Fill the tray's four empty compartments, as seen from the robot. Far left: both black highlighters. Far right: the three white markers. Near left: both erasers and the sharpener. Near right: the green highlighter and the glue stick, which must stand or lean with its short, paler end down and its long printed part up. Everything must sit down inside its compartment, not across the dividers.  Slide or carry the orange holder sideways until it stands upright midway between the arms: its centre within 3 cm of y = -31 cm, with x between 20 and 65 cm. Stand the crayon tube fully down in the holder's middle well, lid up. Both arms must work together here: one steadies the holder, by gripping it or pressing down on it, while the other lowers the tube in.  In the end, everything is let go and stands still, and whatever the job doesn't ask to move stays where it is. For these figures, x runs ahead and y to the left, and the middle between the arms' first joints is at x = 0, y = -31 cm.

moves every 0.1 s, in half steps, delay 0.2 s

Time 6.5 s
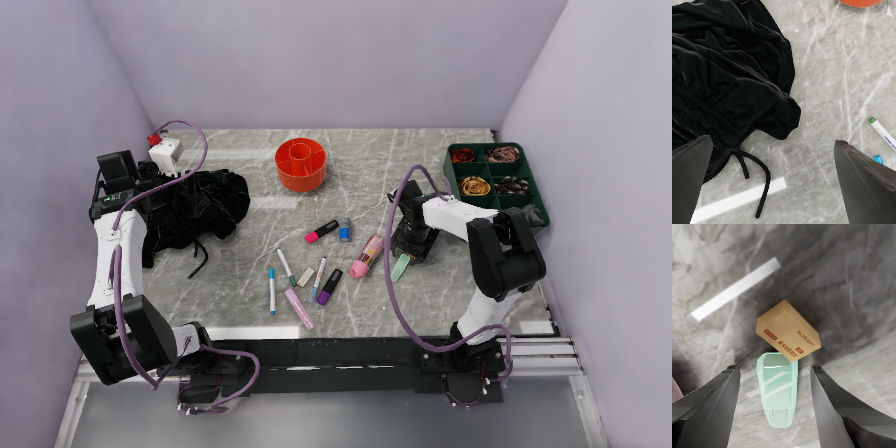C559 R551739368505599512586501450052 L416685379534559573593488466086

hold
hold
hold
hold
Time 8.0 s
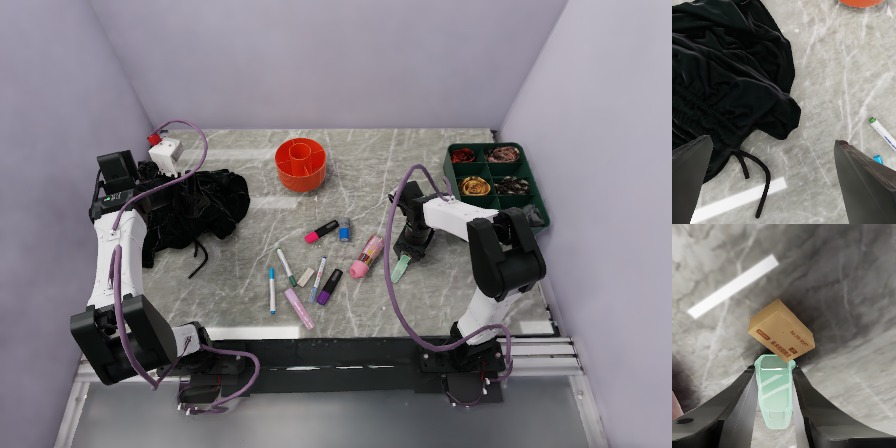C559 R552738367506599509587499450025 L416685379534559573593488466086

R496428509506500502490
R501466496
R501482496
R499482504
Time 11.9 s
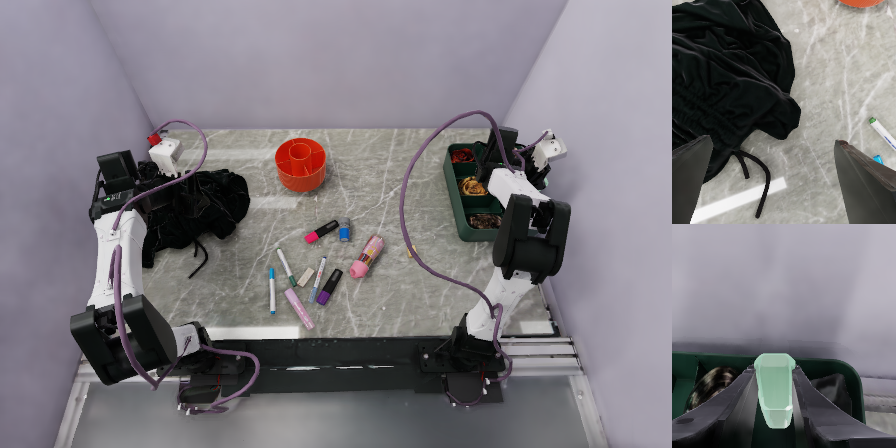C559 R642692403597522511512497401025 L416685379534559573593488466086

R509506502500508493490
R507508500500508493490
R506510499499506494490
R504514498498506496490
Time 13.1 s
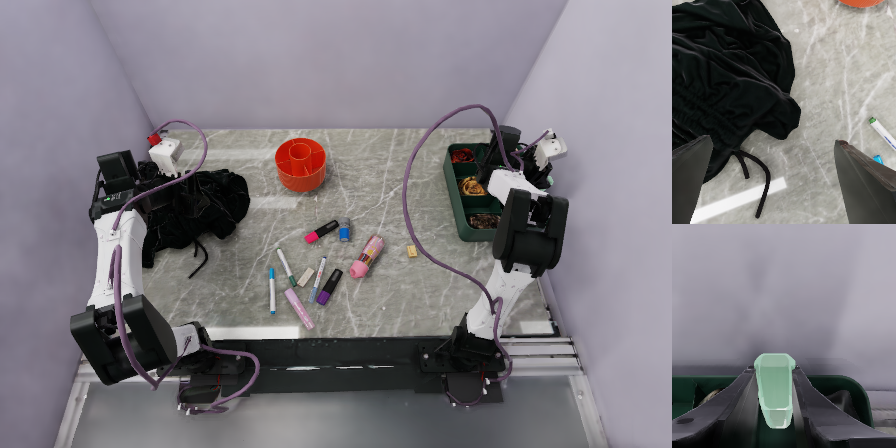C559 R644692403598518507507497400025 L416685379534559573593488466086

R511538498
R513558500
R510578497
R507586498
R504582501
R506572505
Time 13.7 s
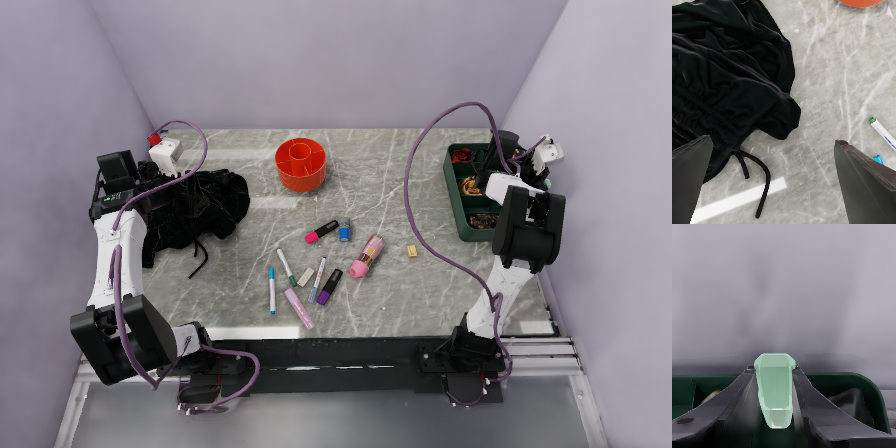C559 R645700404598517506506499400025 L416685379534559573593488466086

R506566505
R506556505
R505550504
R504544501
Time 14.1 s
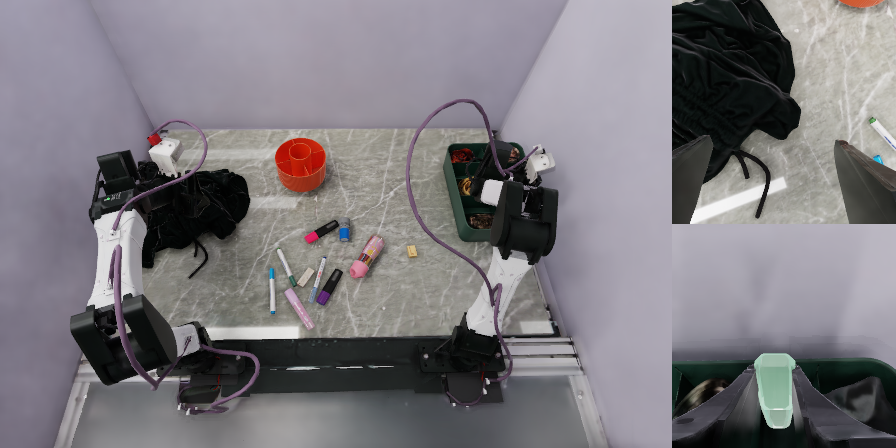C559 R646708405598517506506499400025 L416685379534559573593488466086

R504542501
R503534500496496502490
R501526498495496504490
R500520497495496504490
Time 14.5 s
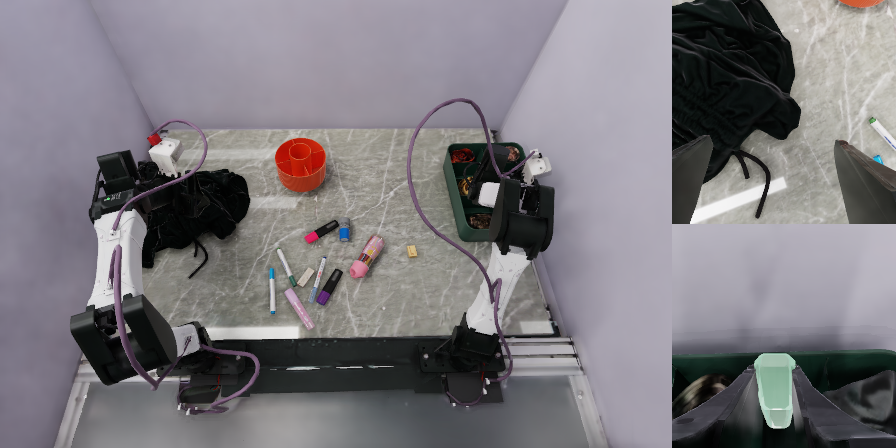C559 R647712406598516506506500400025 L416685379534559573593488466086

R501516496495496504490
R501516496495496504490
R501516496495496504490
R500516497495496504490
R498514496495496504490
R498514496496496502490
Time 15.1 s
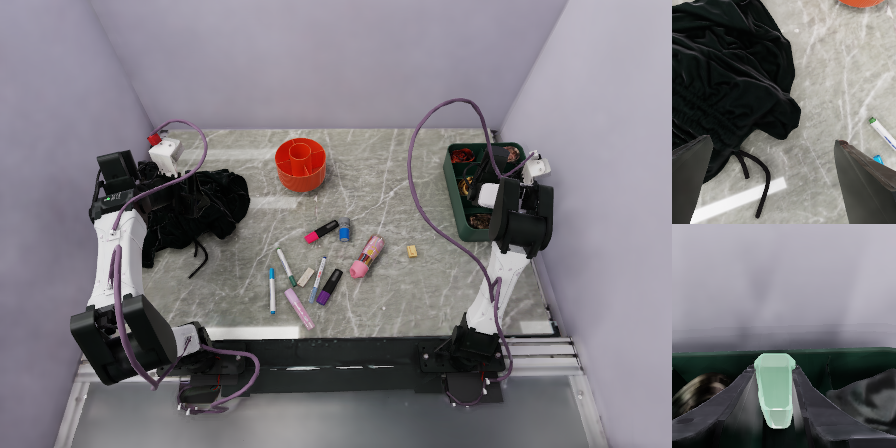C559 R647713406598517506506500400025 L416685379534559573593488466086

R498510496
R498504499
hold
R500496503
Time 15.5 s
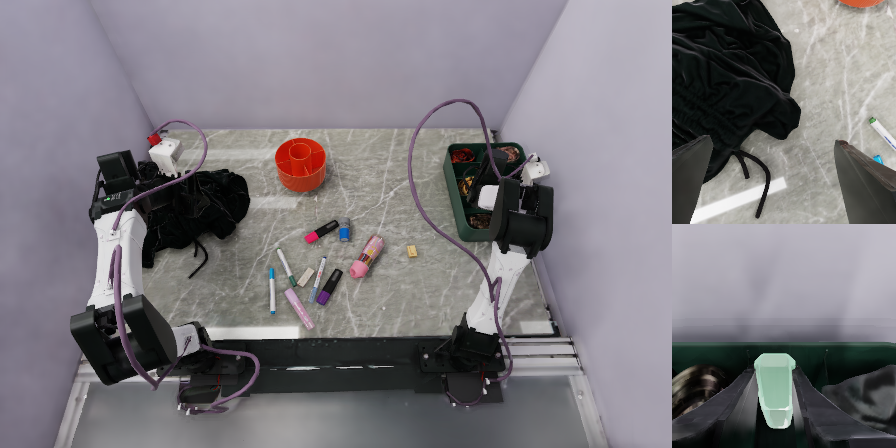C559 R647715405598518507508497400025 L416685379534559573593488466086

R502496501
R502496501
hold
hold
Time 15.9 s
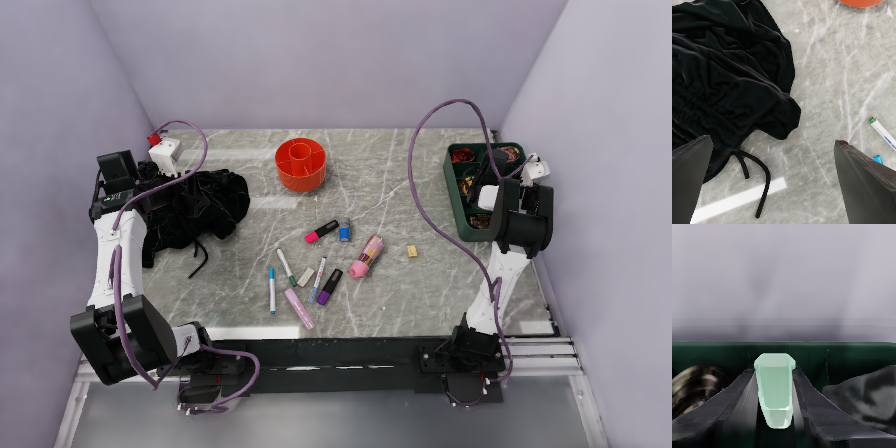C559 R647715405598518507508498400025 L416685379534559573593488466086

hold
R500500500500500500514
R500500500500500500508
R500500500500500500507
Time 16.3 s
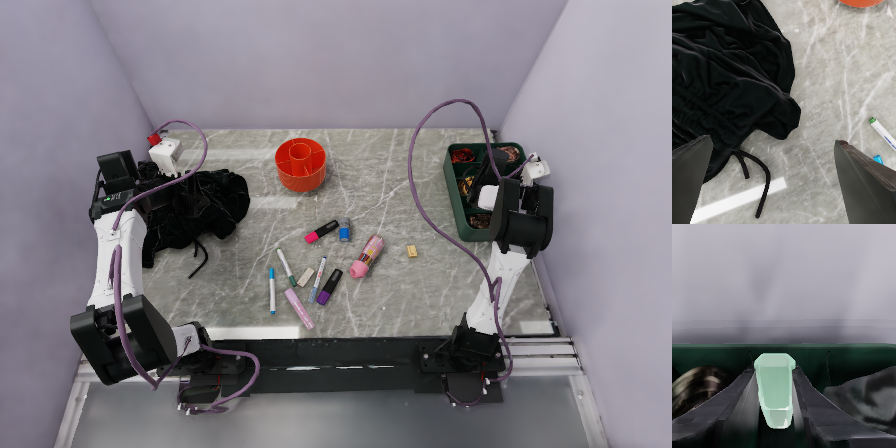C559 R647715406598518507508498400025 L416685379534559573593488466086

hold
hold
hold
hold
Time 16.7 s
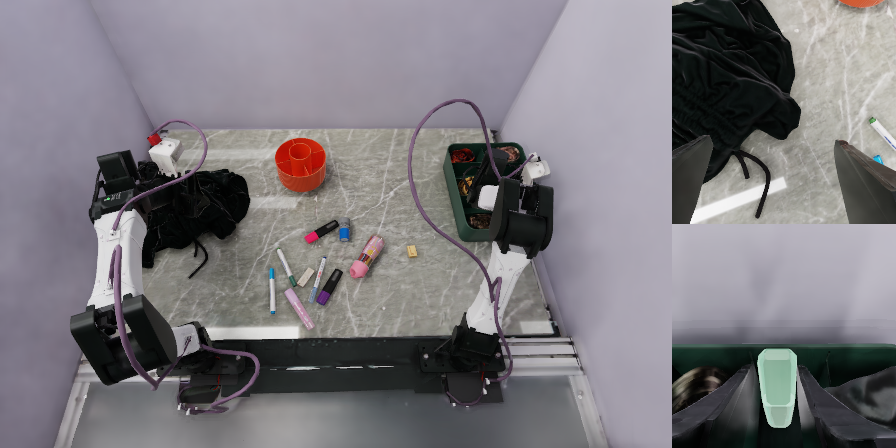C559 R647715406598518507508498400033 L416685379534559573593488466086

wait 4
R497468498499498502500
R492438494498494503500
R450426480497470510500
R409410468500448520500
R368424455499428527500
R339446468499416532500
R326482468491410531500
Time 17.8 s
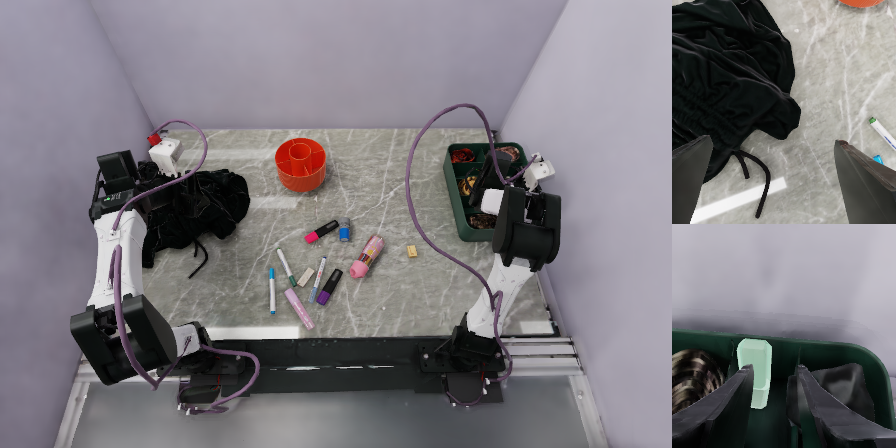C559 R638706399594525522524496403033 L416685379534559573593488466086

R324508464483408532500
R326520458477408530500
R325518455474408528500
R323524451472408524500
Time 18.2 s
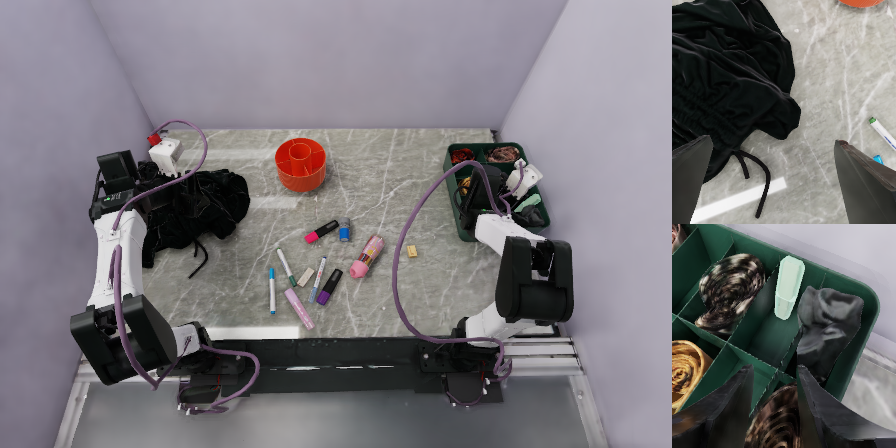C559 R613703393572539557562499422033 L416685379534559573593488466086

R321532445469408521500
R323542439464408518500
R326546435462408514500
R338550435463414509500
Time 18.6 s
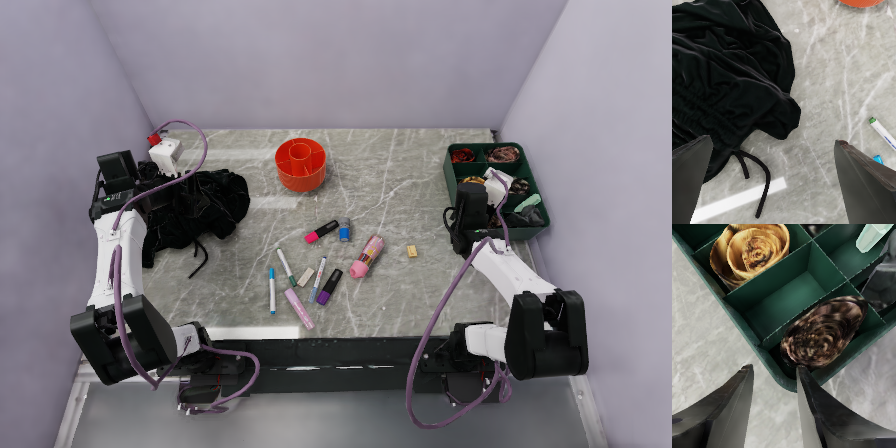C559 R586706386537553576590500456033 L416685379534559573593488466086

R350552436465420506500
R383554446471434505500
R410552457476444505500
R443552472483456502500
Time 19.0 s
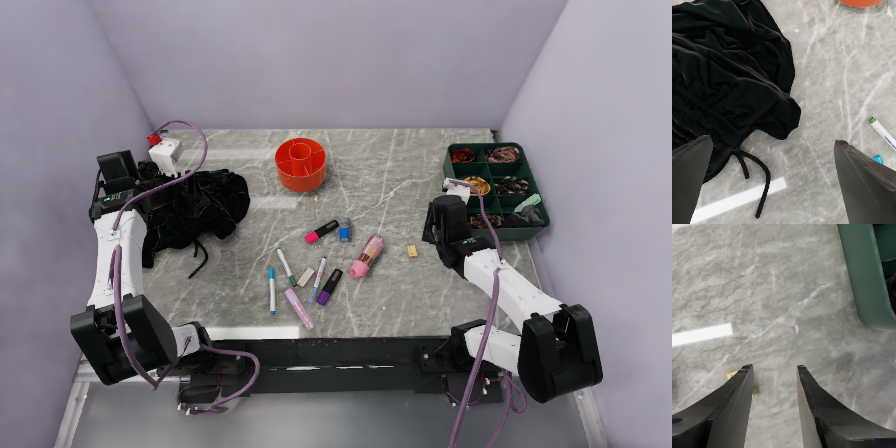C559 R562713377504567574600499495033 L416685379534559573593488466086

R462550481486464502500
R470530493493474502500
R478506503502482504500
R483490509506490505500
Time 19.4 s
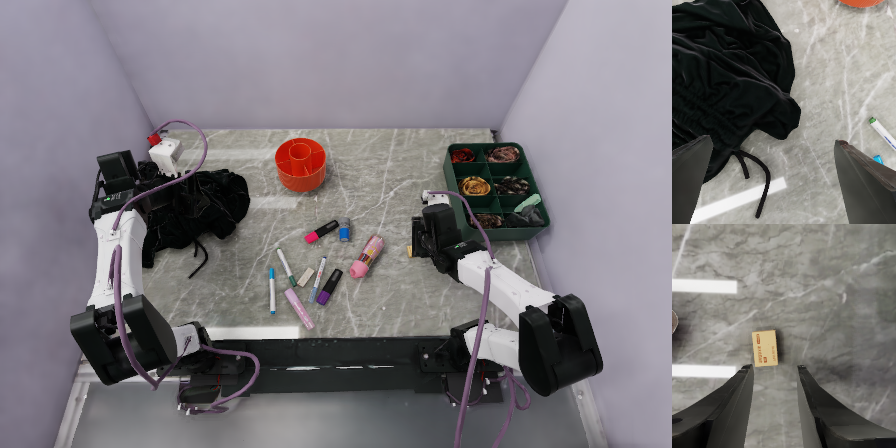C559 R556723372492575565599499512033 L416685379534559573593488466086

R487488510508494506500
R488490509506496505500
R490490507506496505500
R492490507505498504500
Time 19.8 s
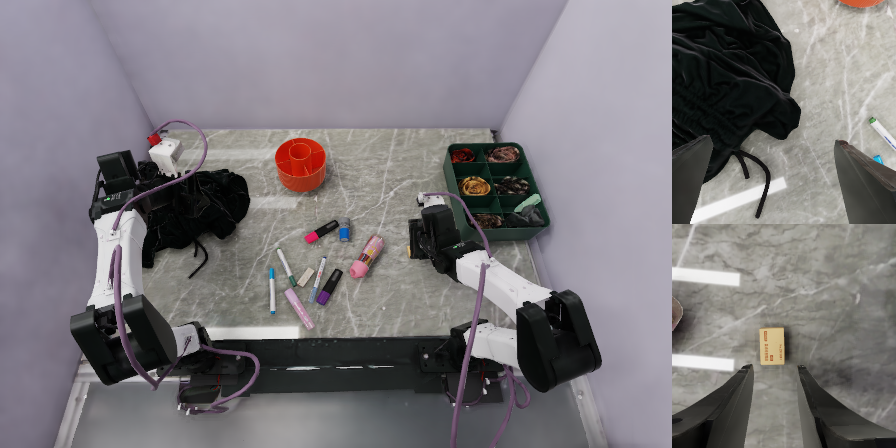C559 R555723372489575565599500516033 L416685379534559573593488466086

R495492504
R496494502
R499496502
R499496502
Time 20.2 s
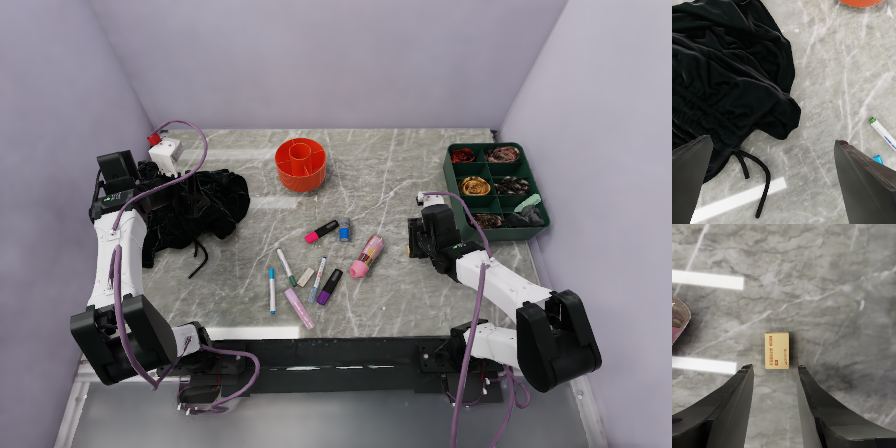C559 R554722373488574566599501517033 L416685379534559573593488466086

hold
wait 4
R500520500500500500509
R498538499501500498509
R500540497501500498507
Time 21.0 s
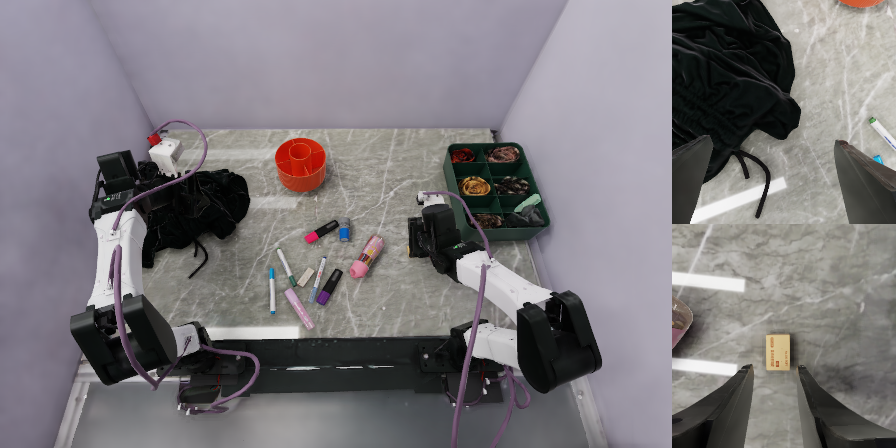C559 R554722373488573567599501517034 L416685379534559573593488466086

R498544499
R498534506
R497530508
R498524506
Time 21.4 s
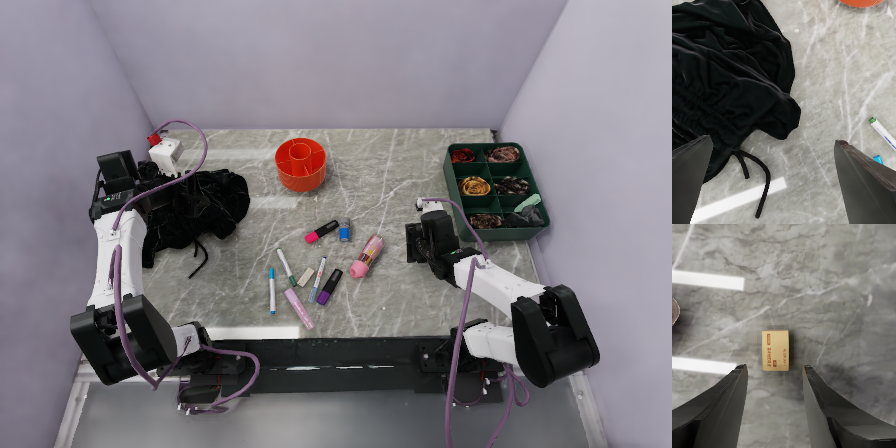C559 R554728372488573567599501517041 L416685379534559573593488466086

R498520506
R498520506
R498526503
R500522500
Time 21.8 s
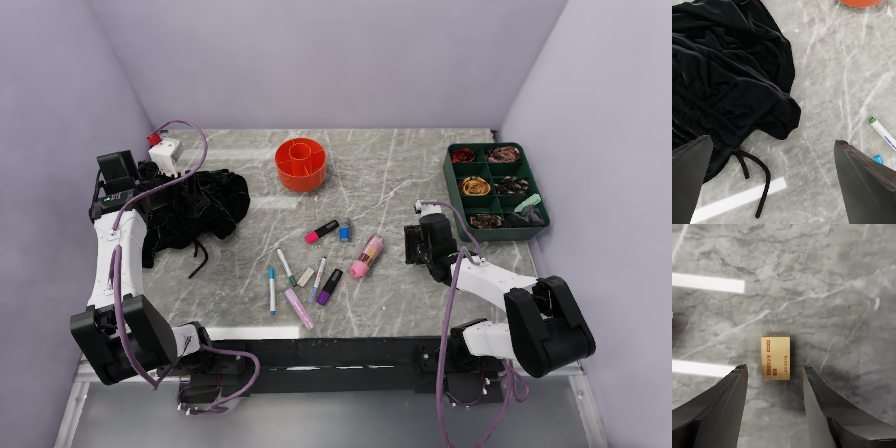C559 R554731373487572568599502517041 L416685379534559573593488466086

R499520502
R499518504
R498518503
R500516500
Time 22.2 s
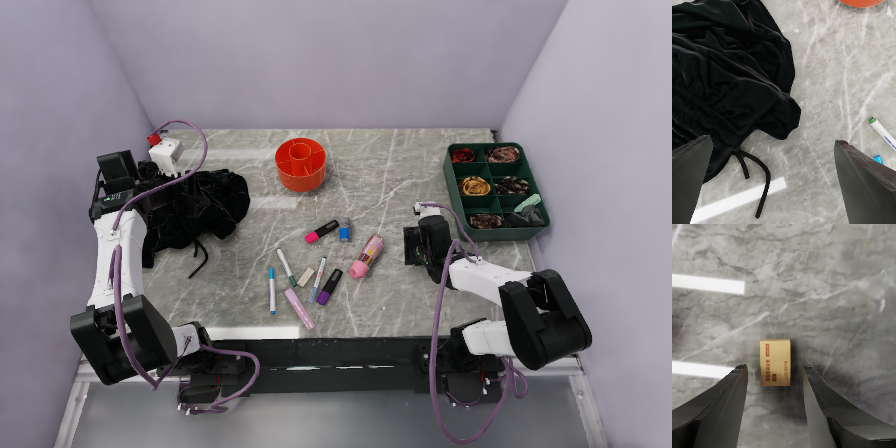C559 R554733373487572568599502517041 L416685379534559573593488466086

R501512498
R501510498
R501510496
R501512496
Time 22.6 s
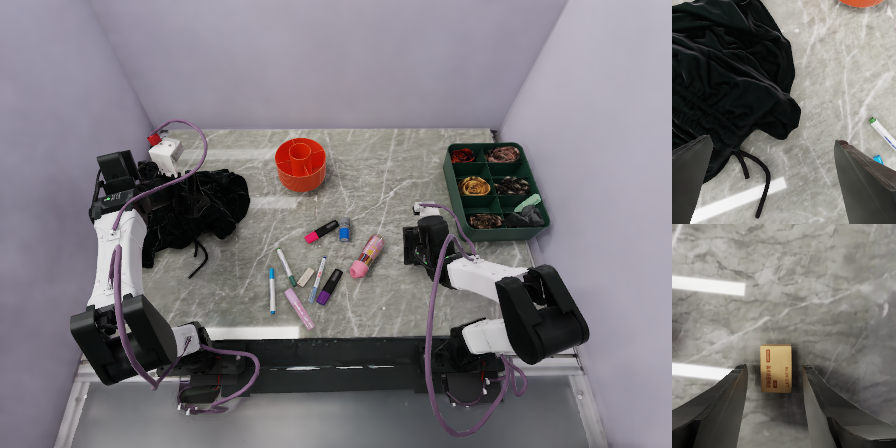C559 R554733374487572568599502517041 L416685379534559573593488466086

R501510496
R502508497
R503502500
hold
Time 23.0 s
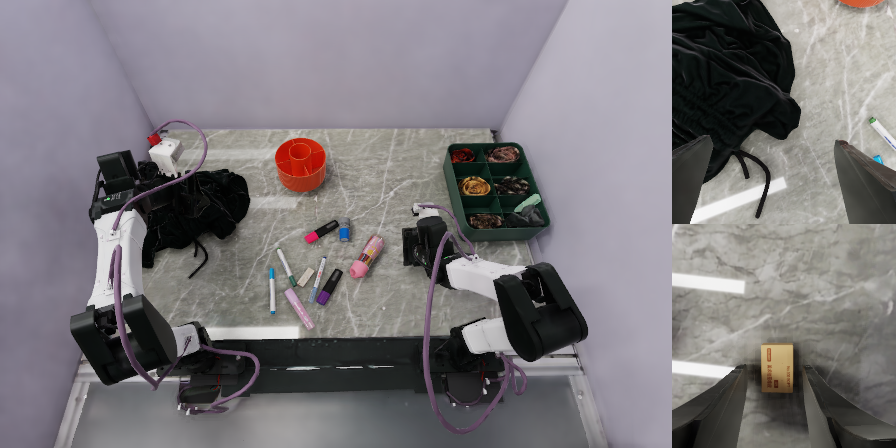C559 R553735373487573567598502517041 L416685379534559573593488466086

hold
hold
R500500500500500500460
R500500500500500500460
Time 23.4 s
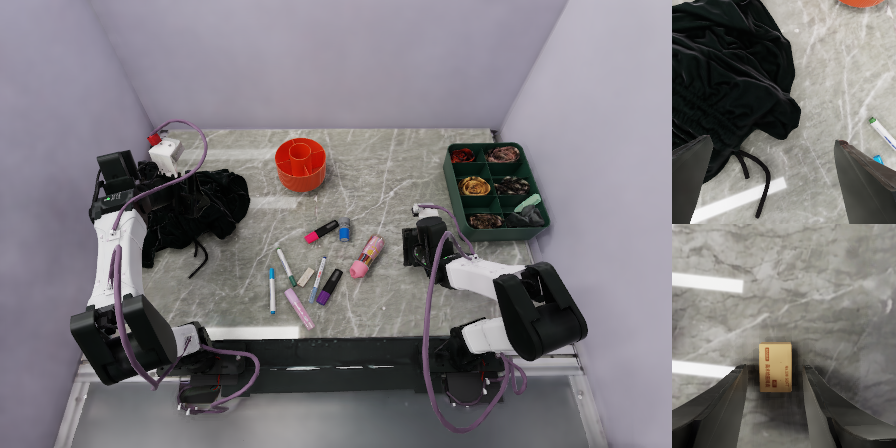C559 R554735373488573567599501517041 L416685379534559573593488466086

R500500500500500500473
R500500500500500500480
R500500500500500500480
R500500500500500500480
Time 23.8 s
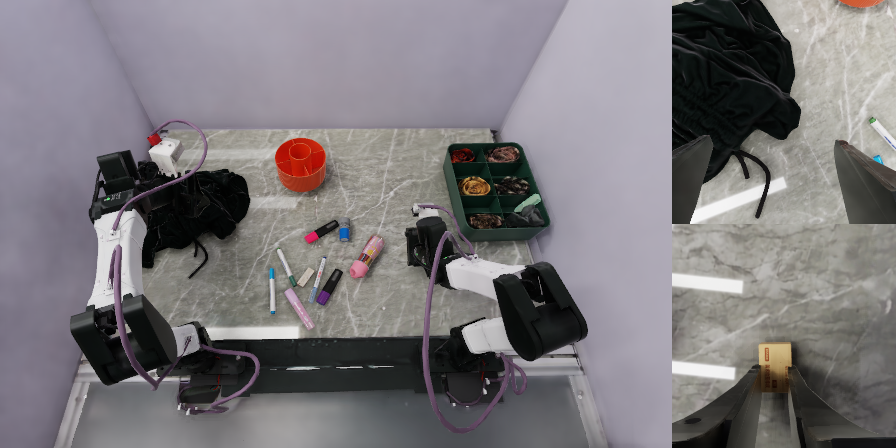C559 R554735373488573568599501517020 L416685379534559573593488466086

R500480500
R500460500
R500426500
R498392506
R496406512
R499442504
R503486492494500498490
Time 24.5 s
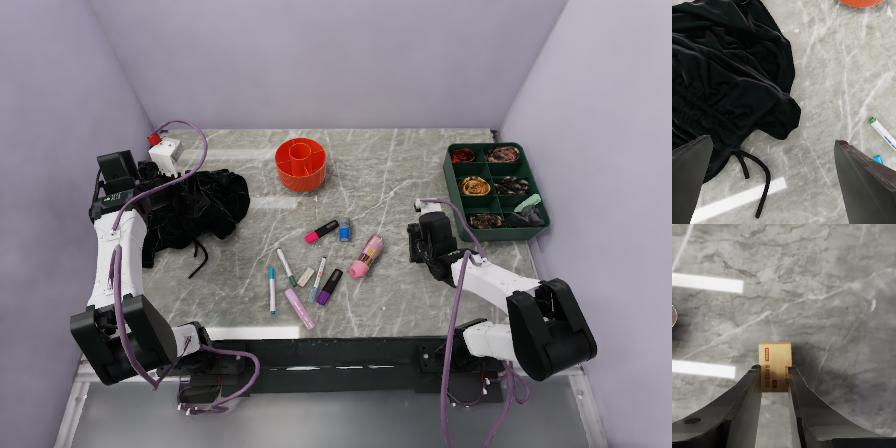C559 R553723374487570570599501517021 L416685379534559573593488466086

R504498491491500498490
R500490500
R499486504
R497484508
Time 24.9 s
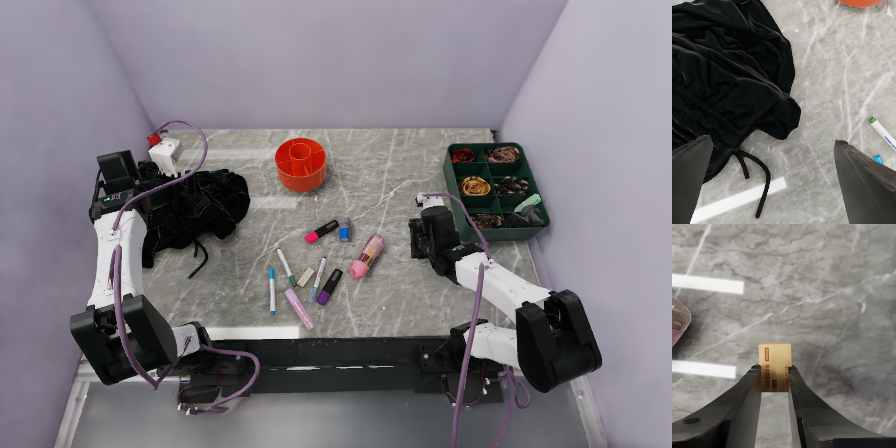C559 R554723372488573567599501517021 L416685379534559573593488466086

R497482510
R497488508
R499494504
hold
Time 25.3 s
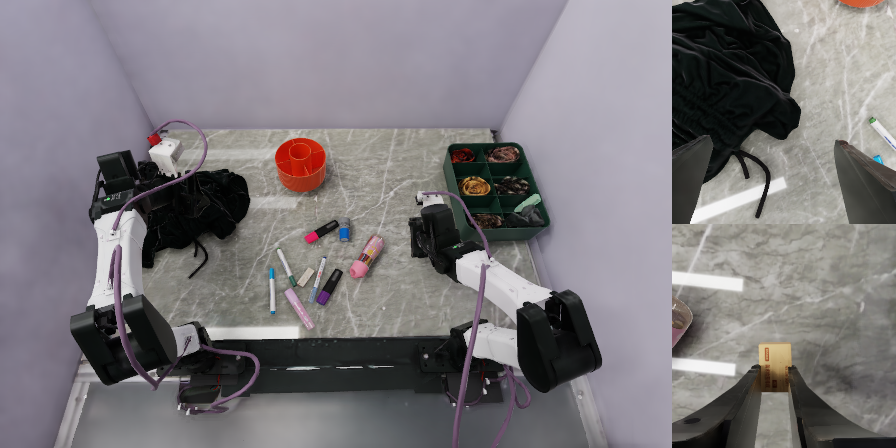C559 R554722373488573567599501517021 L416685379534559573593488466086

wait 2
R524486515493502500490
R549474532483504499490
R584460554470506497490
R604462559456504495490
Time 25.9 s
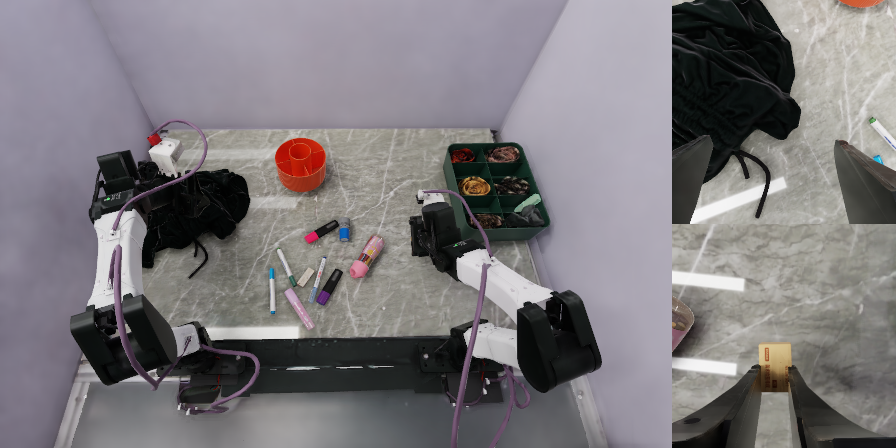C559 R557719376489574567599502514021 L416685379534559573593488466086

R611474552442500494490
R614482541435496496490
R612492535431494498490
R612498527430496500490
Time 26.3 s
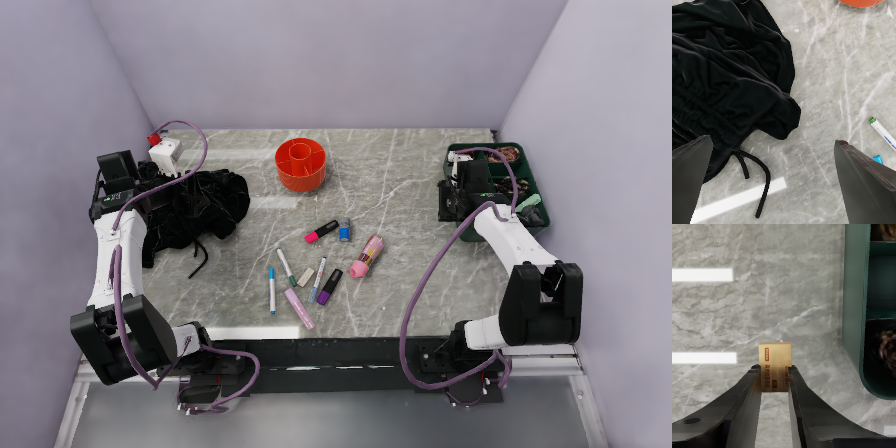C559 R577708393497584555600500504020 L416685379534559573593488466086

R596514515439494501490
R582524504446494504490
R549546485458492506490
R527558481471492505490
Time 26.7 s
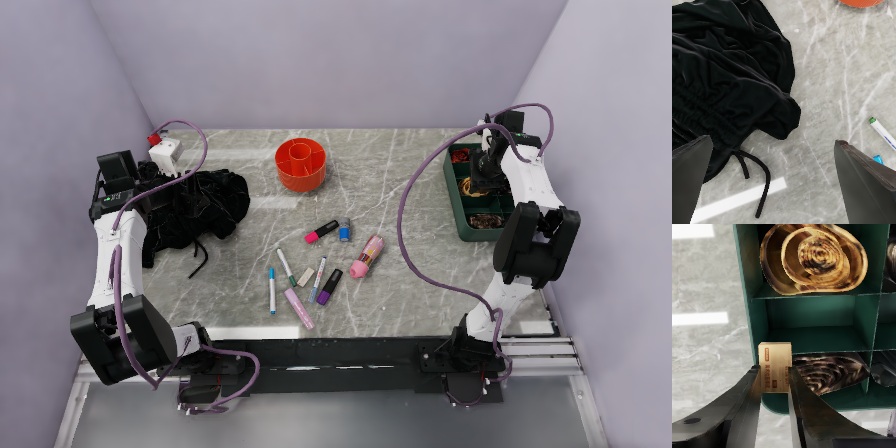C559 R597706405500594535600499502020 L416685379534559573593488466086

R505570476480492507490
R497574480486494505490
R493578482488496506490
R492580484489496504490
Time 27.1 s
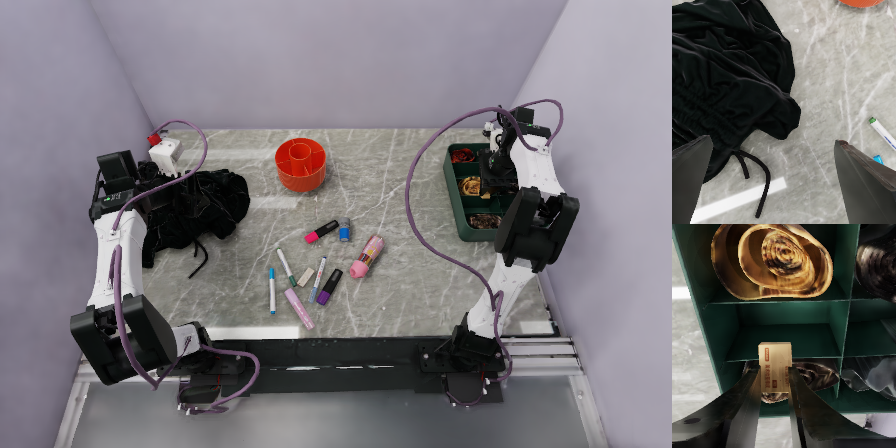C559 R602711405499596527600500504021 L416685379534559573593488466086

R494572488491498506490
R494568488492498504490
R494566488492498504490
R491568486492498504490
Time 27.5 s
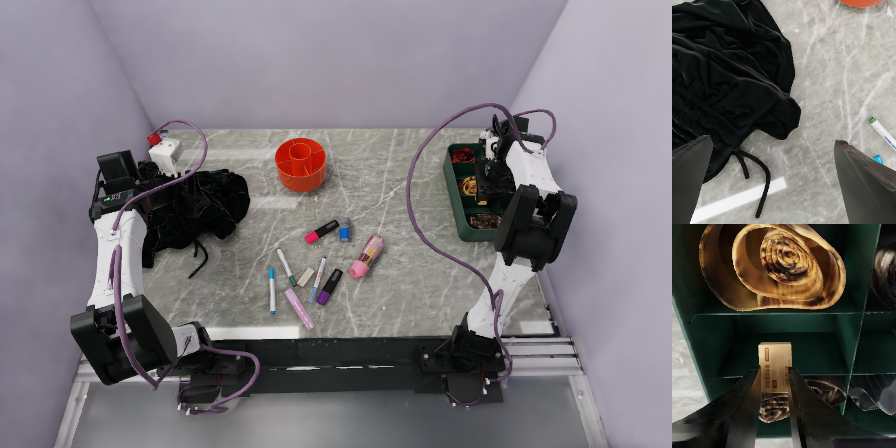C559 R601718404498597526600501504021 L416685379534559573593488466086

R494568485492498504490
R492568484492498504490
R494568485492498504490
R492568484492498504490
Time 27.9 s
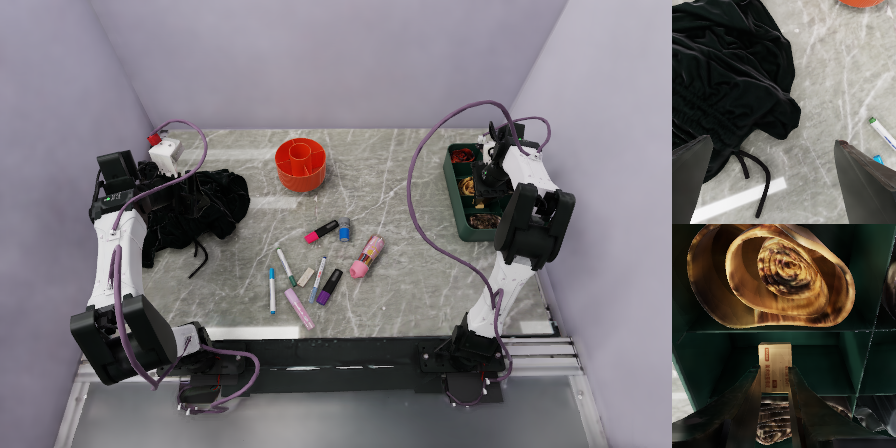C559 R601723405498597526600501505021 L416685379534559573593488466086

R493568482491500506490
R492568481491500506490
R492558481491498506490
R490548480491498506490
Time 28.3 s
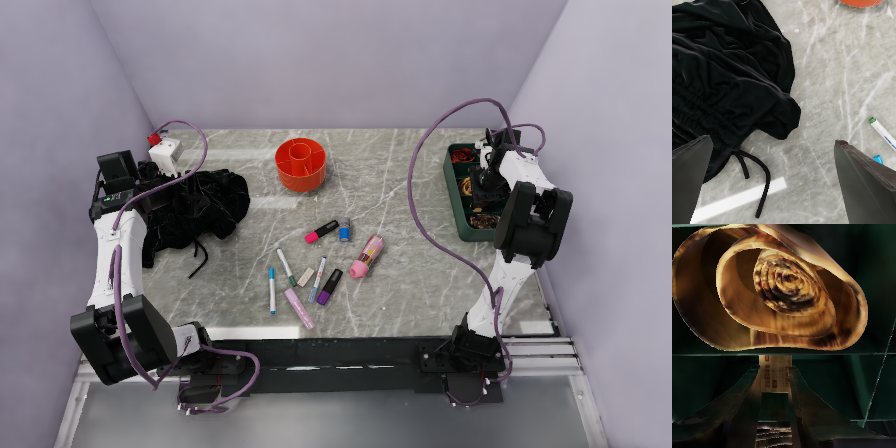C559 R601728405498596526600501505021 L416685379534559573593488466086

R490538480492498504490
R491534478491498506490
R491534476489498504490
R491534476489500504490
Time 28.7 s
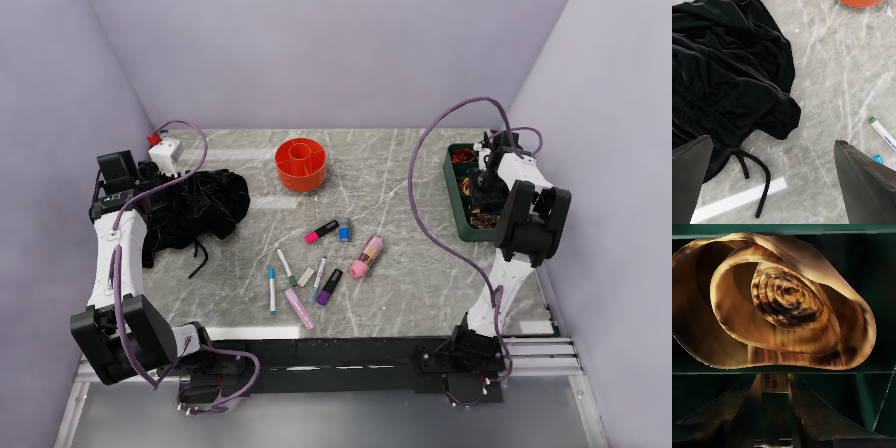C559 R601730406498596527600501505021 L416685379534559573593488466086

R490530477489500504490
R493522482492500504490
R498510493
hold
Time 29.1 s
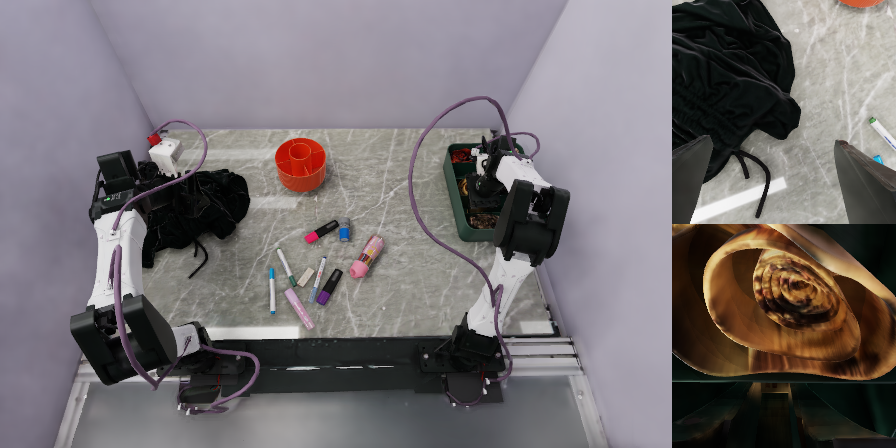C559 R600734403496597523600502505021 L416685379534559573593488466086

hold
hold
R498498499500500500514
R500498500500500500512
R500498500500500500511
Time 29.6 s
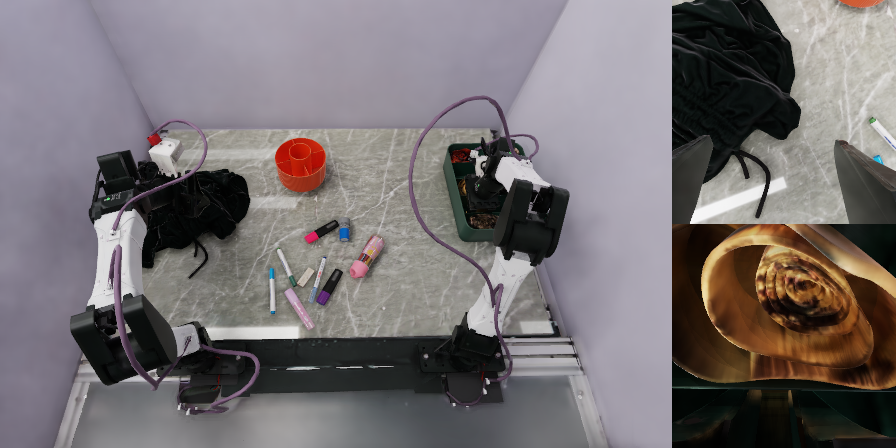C559 R600735402496597522600503505021 L416685379534559573593488466086

hold
hold
hold
hold
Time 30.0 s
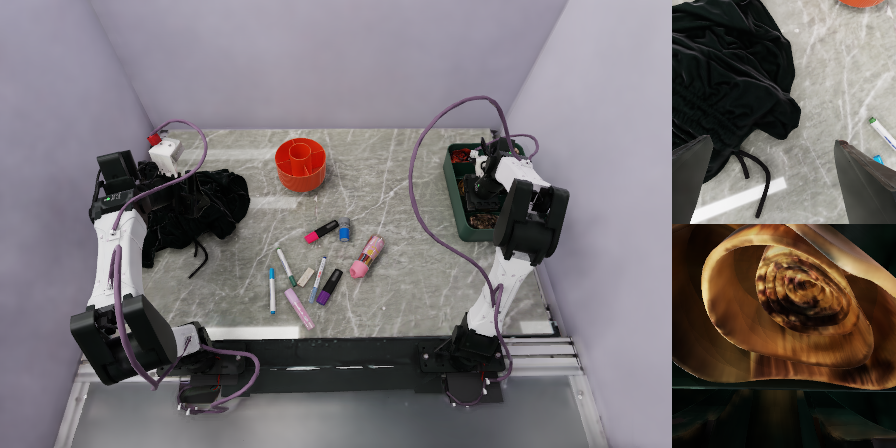C559 R600735402496597522600503505032 L416685379534559573593488466086

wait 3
R500464500
R500432500
R484386498501496498500
R468348499507494498500
R422358481510490497500
R371382468510486497500
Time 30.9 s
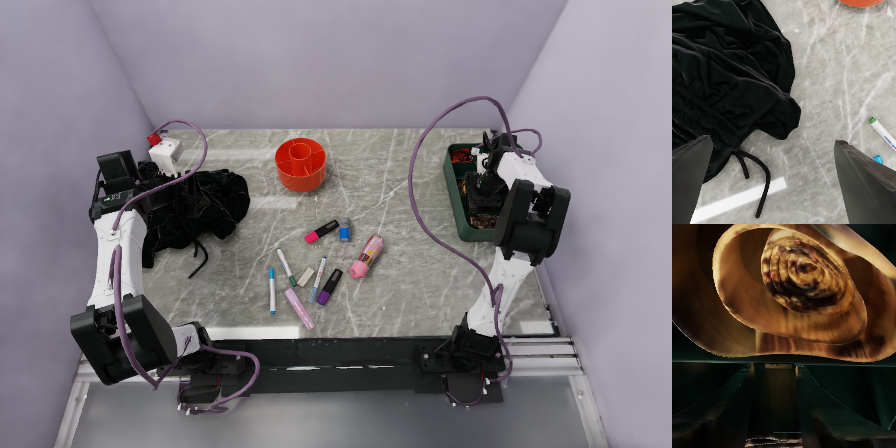C559 R600727402495598519600504506032 L416685379534559573593488466086

R335420455508486499500
R327456447503488500500
R335476443501494498500
R347478449502498497500
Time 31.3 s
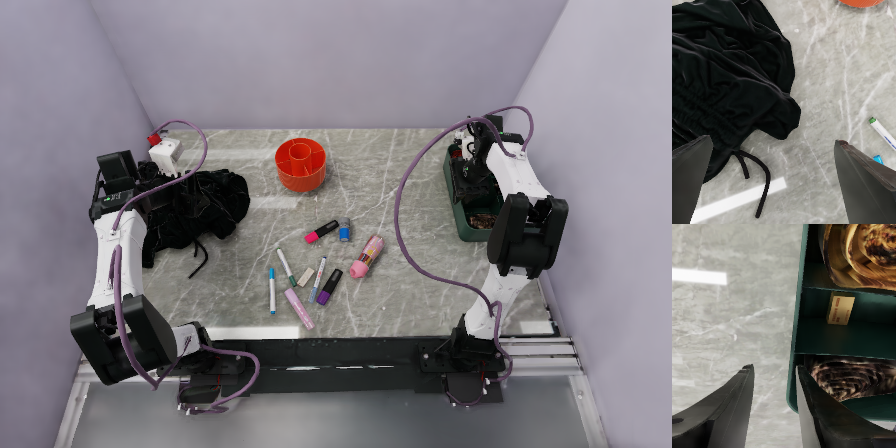C559 R576712397491597524598505518032 L416685379534559573593488466086

R348474452506498495500
R348472455510498497500
R349478454510500497500
R351482455510500497500
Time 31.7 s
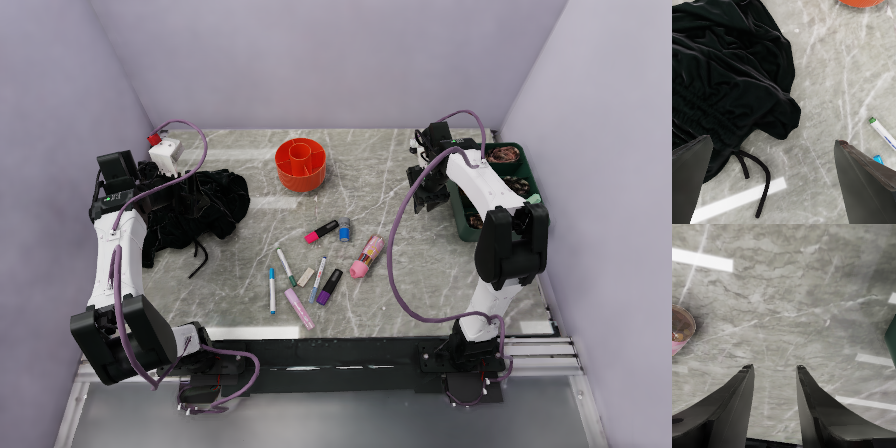C559 R550711389489597522596505527032 L416685379534559573593488466086

R351488458510502497500
R349490464511500498500
R343494471513500500500
R341502477513500500500
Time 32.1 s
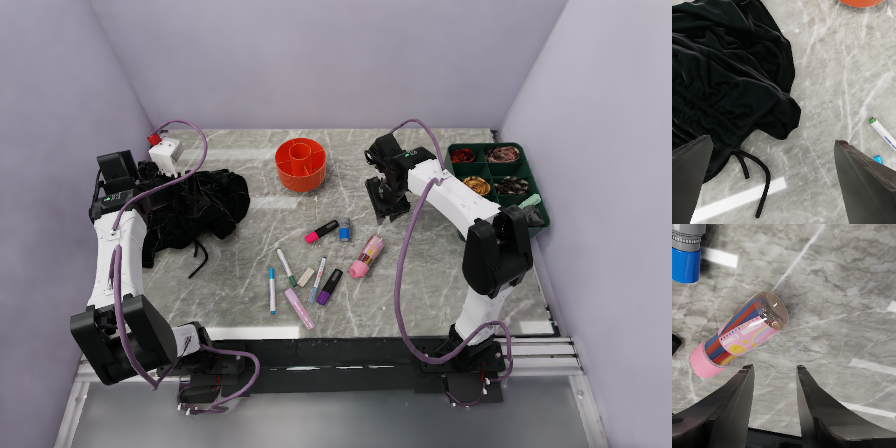C559 R525711379488597522594504534032 L416685379534559573593488466086

R340506476513500500500
R340508476513500500500
R341508475513500500500
R342510473513500500500
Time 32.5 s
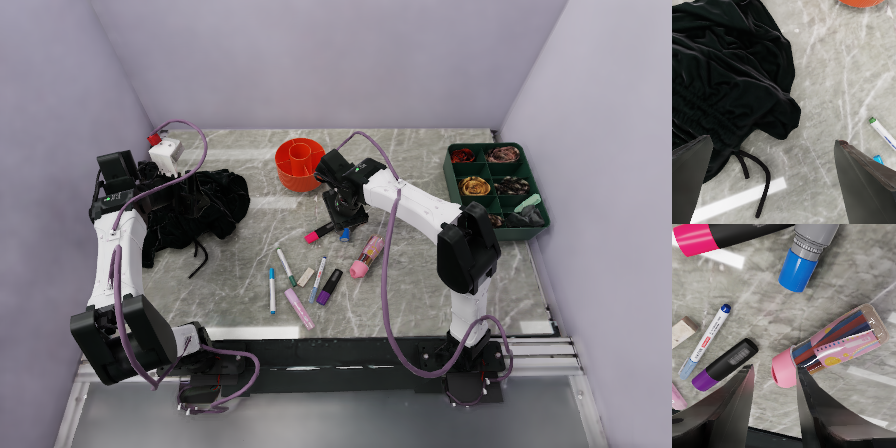C559 R498714373486596523591504541032 L416685379534559573593488466086

R357514474513500500500
R369516474511500498500
R402524481511502498500
R426528489510502497500
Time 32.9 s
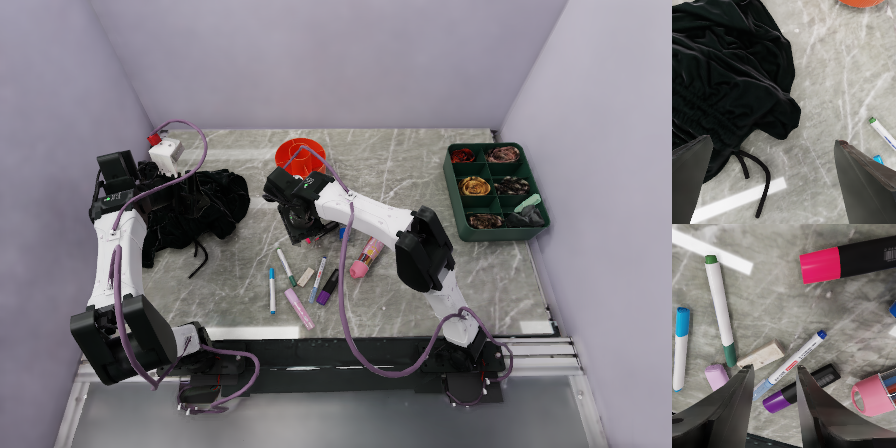C559 R473718366483596524589504546032 L416685379534559573593488466086

R462532497510502497500
R478530506510502500500
R488514509512504501500
R490506510512504501500
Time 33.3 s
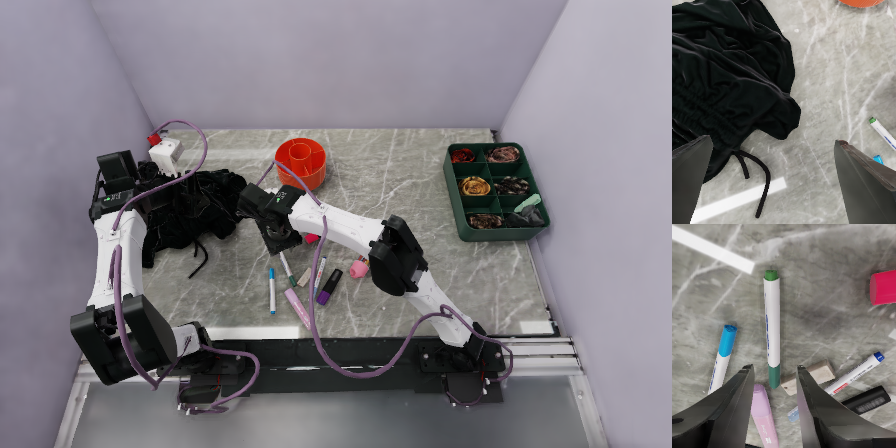C559 R465724364484596523588503547032 L416685379534559573593488466086

R490498510512504501500
R490496510512504501500
R491496508510504500500
R491496508510504500500
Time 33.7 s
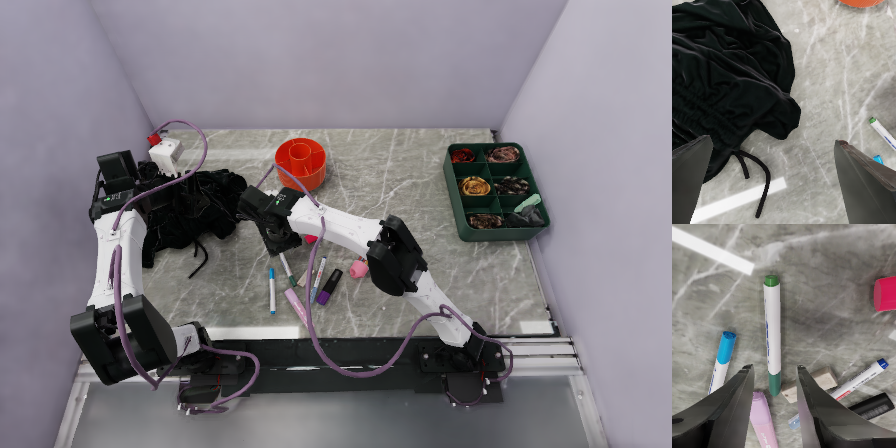C559 R465725364484596524588503547032 L416685379534559573593488466086

R491496506509502502500
R492496504506502502500
R493498502
hold
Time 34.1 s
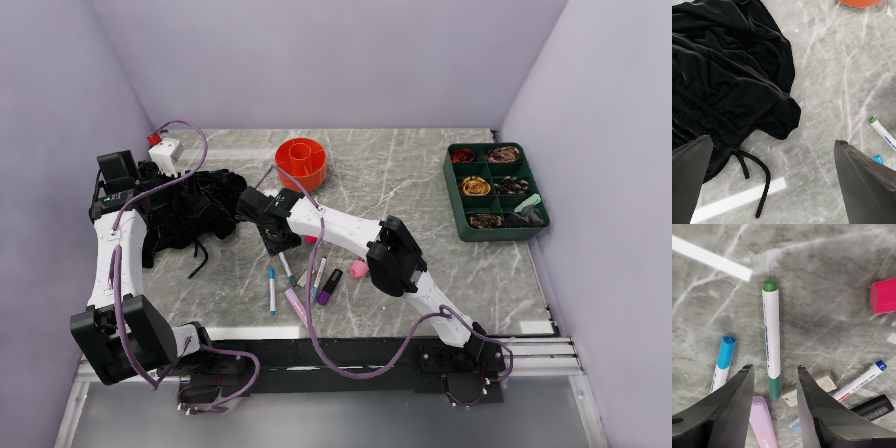C559 R464725365484595528589501546032 L416685379534559573593488466086

hold
hold
hold
R494506518
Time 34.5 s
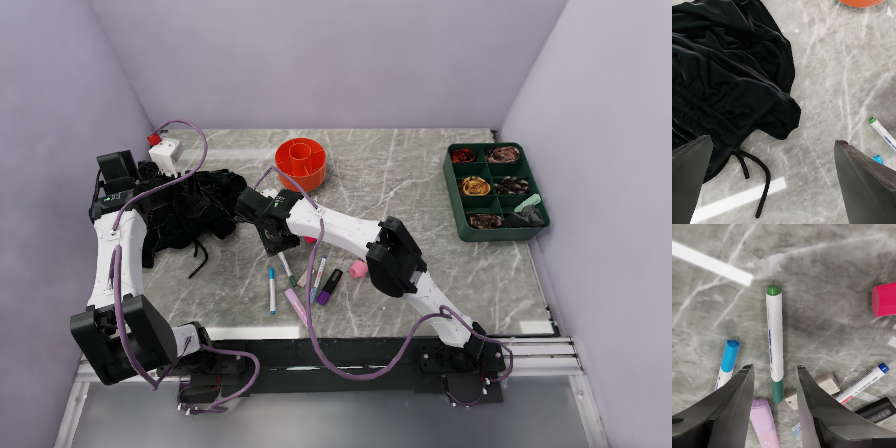C559 R464725365484595529589501546032 L416685379534559573593488466086

R485512536
R483528542
R491540538
R507534523
R504526518
R499518514
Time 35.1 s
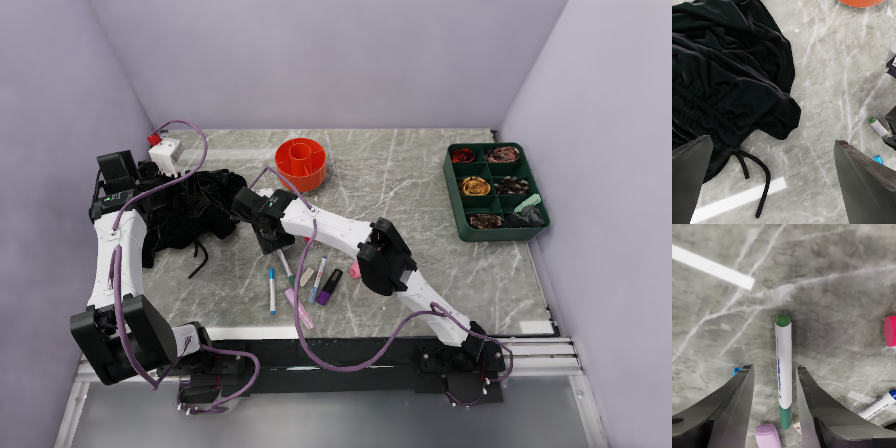C559 R461731369486595528589500545032 L416685379534559573593488466086

R498518513
R501520508
R508526503
R508526503
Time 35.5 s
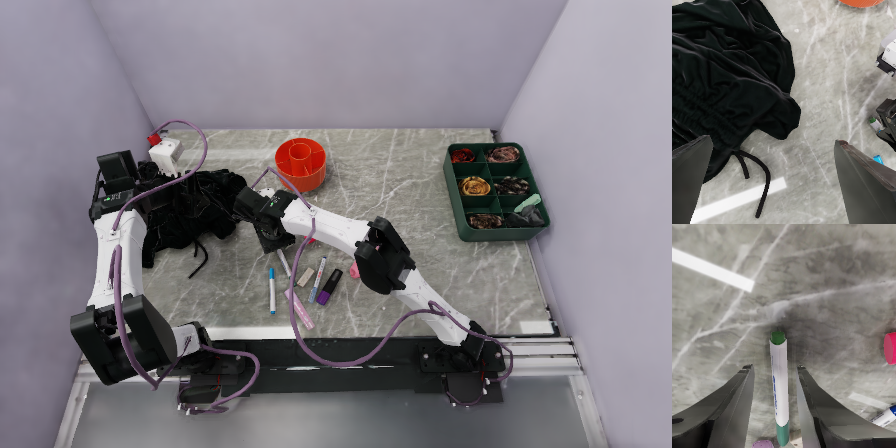C559 R460733371484594530590502544032 L416685379534559573593488466086

R509530502
R506526499
R505528496
R505524496
